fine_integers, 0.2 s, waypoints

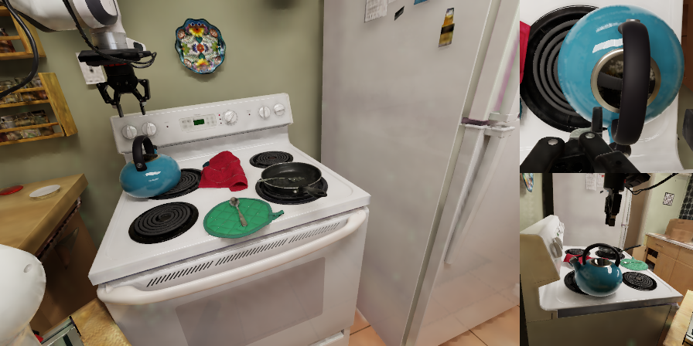R 439 412 282, -1 1 -100, -79 61 1, 61. Camera 108 -381 394, 68 59 -43, 62 -78 -9
43903,41222,28192,13790,-28133,-156,6133

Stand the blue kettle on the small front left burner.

44486,43251,21745,13342,-28479,-35,6183
